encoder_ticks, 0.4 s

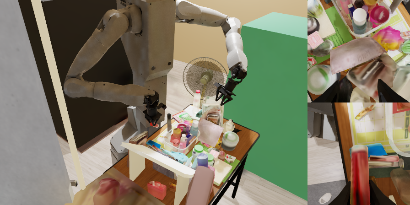R joints 1 -48 47 121 47 -42 79, 257 -138 175, -7 9 -99, 98 20 -6, 22. L joints 30 71 -59 -109 12 11 60, 410 256 283, -10 -49 -86, -98 20 0, 49. Torso joints -151. Base. Camera 1285 -784 1165, -70 44 -57, 54 84 0
2059,1506,2588,3430,2584,1573,2942,22,2391,2861,1375,806,2179,2171,2727,49,-151,0,0,2048

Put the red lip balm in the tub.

1962,1587,2673,3365,2702,1594,3043,12,2391,2861,1375,806,2179,2171,2727,48,-151,0,0,2048
